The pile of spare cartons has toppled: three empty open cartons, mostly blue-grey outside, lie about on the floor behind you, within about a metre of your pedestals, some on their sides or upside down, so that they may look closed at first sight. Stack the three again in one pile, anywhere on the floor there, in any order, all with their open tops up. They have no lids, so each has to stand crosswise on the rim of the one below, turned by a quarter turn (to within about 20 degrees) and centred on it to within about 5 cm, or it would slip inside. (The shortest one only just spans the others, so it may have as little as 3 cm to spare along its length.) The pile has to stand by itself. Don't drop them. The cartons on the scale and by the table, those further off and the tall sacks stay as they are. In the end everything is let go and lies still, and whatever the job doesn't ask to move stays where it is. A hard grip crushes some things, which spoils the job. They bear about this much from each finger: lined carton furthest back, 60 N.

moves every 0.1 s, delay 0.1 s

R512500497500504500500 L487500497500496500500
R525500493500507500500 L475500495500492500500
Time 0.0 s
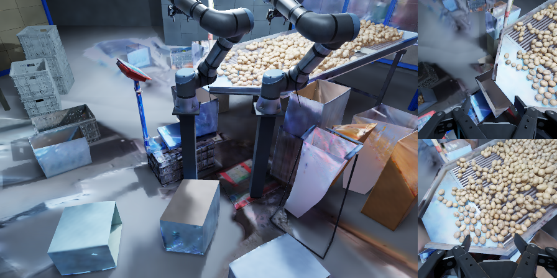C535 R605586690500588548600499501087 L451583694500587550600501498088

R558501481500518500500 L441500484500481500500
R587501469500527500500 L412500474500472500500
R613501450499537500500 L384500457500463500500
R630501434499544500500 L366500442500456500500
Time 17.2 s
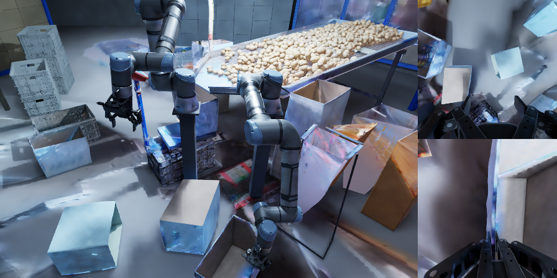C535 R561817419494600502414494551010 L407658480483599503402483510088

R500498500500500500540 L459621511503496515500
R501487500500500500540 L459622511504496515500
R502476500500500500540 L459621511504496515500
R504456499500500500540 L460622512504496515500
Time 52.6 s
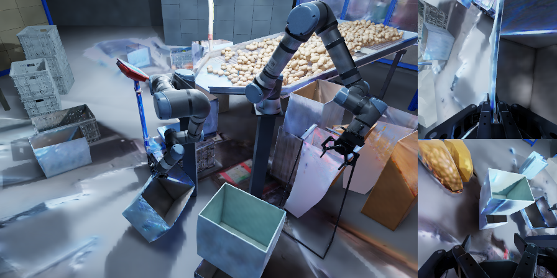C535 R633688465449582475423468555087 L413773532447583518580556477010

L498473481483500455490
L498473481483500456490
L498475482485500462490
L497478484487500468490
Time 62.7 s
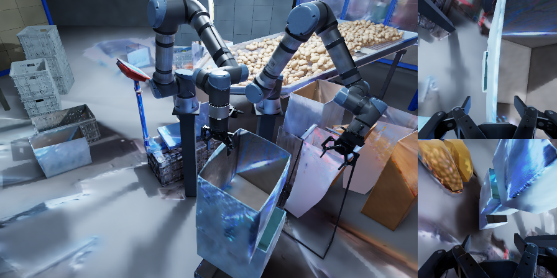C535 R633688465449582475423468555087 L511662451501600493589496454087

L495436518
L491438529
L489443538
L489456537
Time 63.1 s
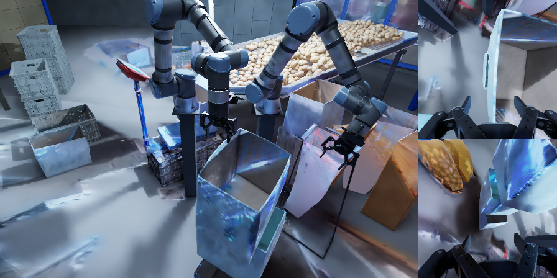C535 R633688465449582475423468555087 L510647454501600493589496455087

L490468533
L492481523
L495490514
L497496508
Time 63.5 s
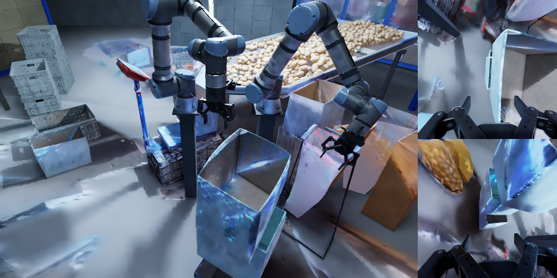C535 R633688465449582475423468555087 L507638462501600493589496455087

L498499504
L499500503
L499501502
hold
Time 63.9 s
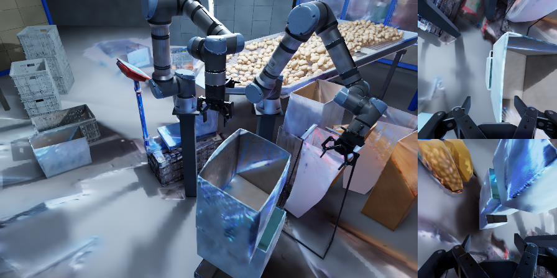C535 R633688465449582475423468555087 L507637463501600493589496455087

hold
hold
hold
hold
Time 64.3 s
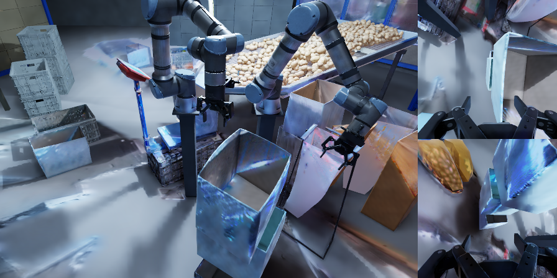C535 R633688465449582475423468555087 L507637464501600494589496454087

hold
hold
hold
hold
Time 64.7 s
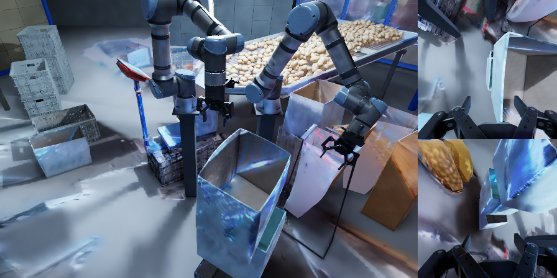C535 R633688465449582475423468555087 L507637464501600494589496454087

hold
hold
hold
hold
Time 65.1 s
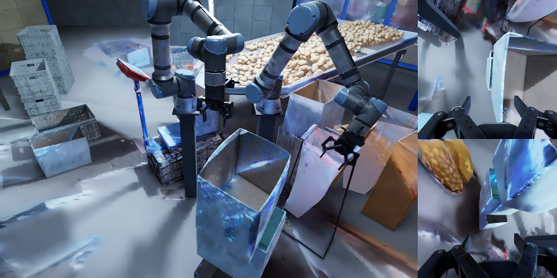C535 R633688465449582475423468555087 L507637464501600494589496454087

done
